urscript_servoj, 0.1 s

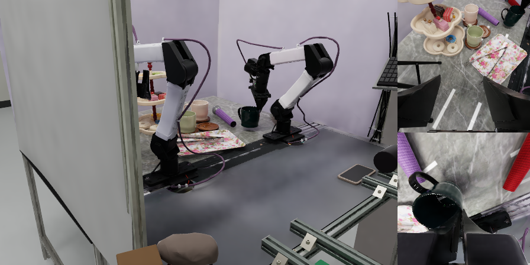R joints 2 53 38 -59 11 31, 157 -314 100, 31 -18 -93, -49 -87 0, 5. L joints 26 73 66 -77 70 83, 249 270 250, 44 -83 -35, -88 -47 0, 85. Camera -881 879 583, 73 -58 -36, -62 -78 0
servoj([0.0324, 0.9224, 0.6603, -1.0232, 0.1840, 0.5340]) # right
rq_move(239) # right
servoj([0.4486, 1.2671, 1.1455, -1.3514, 1.2153, 1.4497]) # left
rq_move(6) # left

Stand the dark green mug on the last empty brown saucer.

servoj([0.0375, 0.9091, 0.7939, -1.1527, 0.1913, 0.5362]) # right
rq_move(255) # right
rq_move(3) # left
